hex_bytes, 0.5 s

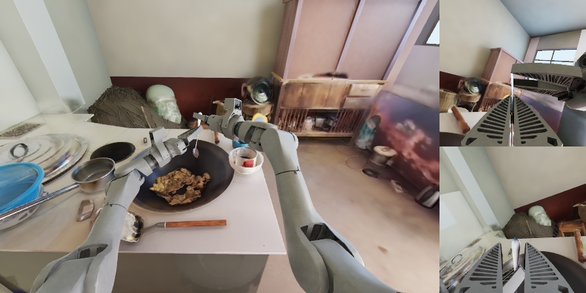R -78 312 714, -63 16 76, 74 42 52, 46. L -85 363 703, 67 -19 72, 66 -31 -69, 3. Base. Camera 621, 1 55 84, 100 -2 0

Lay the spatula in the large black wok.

4106A93B8AB665A5DD99E95760541EA087147F0FFF800800800
